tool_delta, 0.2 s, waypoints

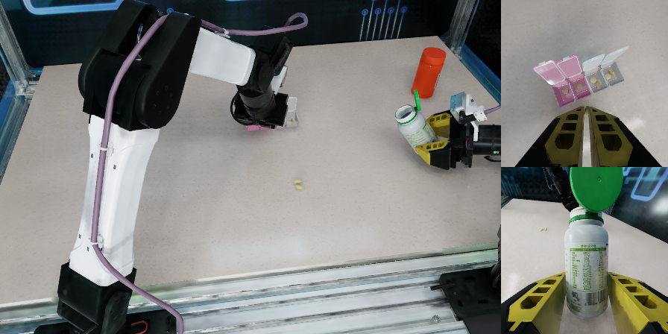R 337 568 655, -90 26 35, 31 -17 93, 49. L 28 573 720, 14 84 52, 96 2 -28, 6. Camera 620, 0 70 71, 100 1 0

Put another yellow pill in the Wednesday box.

R500500500500500500486 L528490514505512489494
